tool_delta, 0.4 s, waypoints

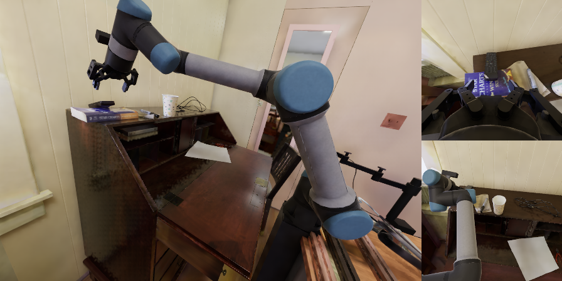R -370 58 581, -50 79 37, 59 -1 80, 85. Camera 422, 6 32 95, 98 -17 0

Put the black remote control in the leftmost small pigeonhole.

R497498570501499500489
